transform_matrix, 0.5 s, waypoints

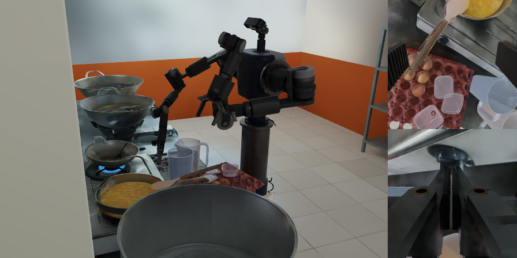R 551 -86 97, 31 67 -67, 1 -71 -70, 2. L 467 380 476, 45 0 -89, 50 -83 25, 75. Camera 990 1675 950, -32 -88 -34, -94 34 0
right matrix: 0.951 0.006 0.309 0.551 -0.213 -0.710 0.671 -0.086 0.223 -0.704 -0.674 0.097; gripper: 0.002
left matrix: 0.743 0.497 0.448 0.467 0.557 -0.831 -0.002 0.380 0.371 0.251 -0.894 0.476; gripper: 0.075

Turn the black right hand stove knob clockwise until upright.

right matrix: 0.952 0.002 0.306 0.551 -0.214 -0.710 0.671 -0.085 0.219 -0.705 -0.675 0.083; gripper: 0.004
left matrix: 0.743 0.497 0.448 0.466 0.557 -0.831 -0.002 0.380 0.371 0.251 -0.894 0.476
